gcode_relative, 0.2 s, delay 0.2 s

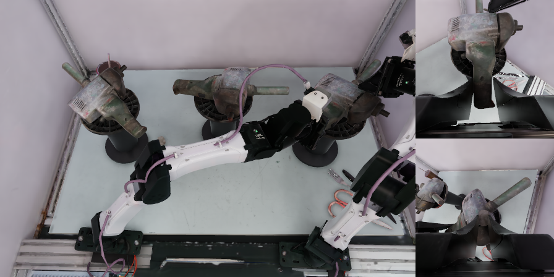R 404 -415 315, 74 47 -48, 32 -88 -35, 24. L 301 -281 247, 63 -71 -31, -72 -69 12, 47. Camera -192 -49 967, 52 8 -85, 8 -100 -4

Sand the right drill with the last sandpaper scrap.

T1 G91 G1 X8.0 Y8.4 Z-2.5 A0.9 B0.0 C1.1 S0.0
T2 G91 G1 X0.0 Y0.0 Z0.0 A0.0 B0.0 C0.0 S0.8
